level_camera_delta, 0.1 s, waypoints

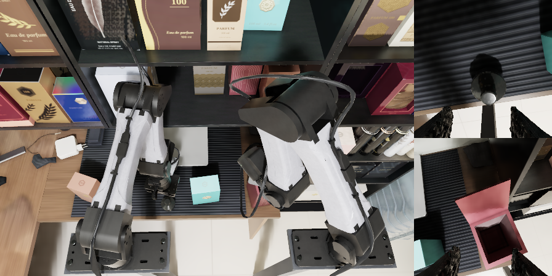R 175 818 332, 13 79 60, 97 4 -25, 43. L -145 1012 334, -2 100 6, 98 3 -21, 48. Camera 1132, 0 89 47, 100 0 0

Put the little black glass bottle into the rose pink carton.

R538476507498511502499 L505516480492504499499
